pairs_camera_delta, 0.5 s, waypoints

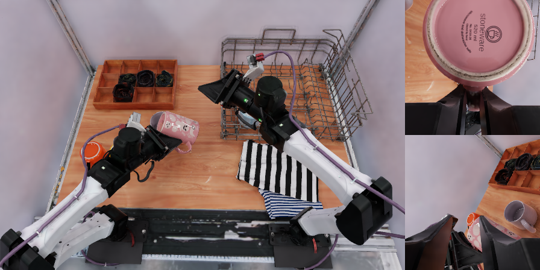R 13 -132 753, -72 -58 38, 47 -2 88, 35. L -83 22 848, 55 -44 71, 50 -50 -71, 14. Camera 948, -2 -50 -86

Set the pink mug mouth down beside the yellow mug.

R: position x=-48 y=+9 z=+102 rotation rx=-4.1 ry=+22.3 rz=-17.0 grip=-1 | L: position x=-32 y=+14 z=+14 rotation rx=+3.8 ry=-18.4 rz=+12.1 grip=-14
